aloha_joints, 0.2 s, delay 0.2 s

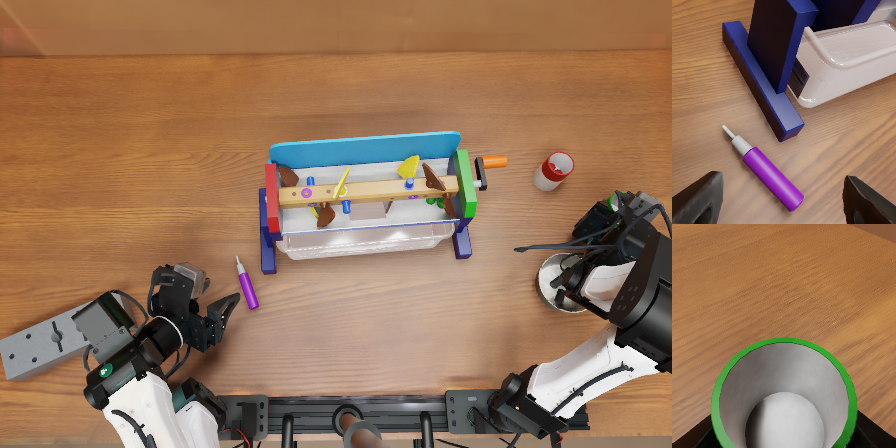R joints -35 112 30 53 1 1, 349 -502 51, 72 -53 -45, -60 -80 0, 51. L joints 38 43 19 -44 53 47, 194 227 123, 66 -50 -56, -45 -86 24, 59. Camera 29 40 917, 33 -1 -94, -2 -100 1
[0.669, 0.750, 0.337, -0.775, 0.925, 0.821, 0.62, -0.613, 1.951, 0.529, 0.923, 0.017, 0.016, 0.53]

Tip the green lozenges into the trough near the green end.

[0.669, 0.750, 0.337, -0.775, 0.925, 0.821, 0.62, -0.615, 1.975, 0.524, 0.961, 0.011, 0.013, 0.83]
